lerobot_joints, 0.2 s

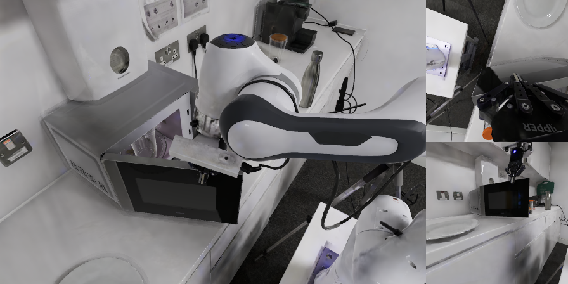R joints 9 -31 4 -131 9 109 81, 410 128 245, 12 12 -99, 94 32 15, 0. Camera 149 442 769, 42 -57 -70, -81 -58 -1
{"j1.pos": 8.5, "j2.pos": -31.1, "j3.pos": 4.2, "j4.pos": -131.0, "j5.pos": 8.6, "j6.pos": 108.6, "j7.pos": 81.0, "grip.pos": 0}

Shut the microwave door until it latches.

{"j1.pos": 3.1, "j2.pos": -33.5, "j3.pos": -0.2, "j4.pos": -134.7, "j5.pos": 11.3, "j6.pos": 114.1, "j7.pos": 83.1, "grip.pos": 0}
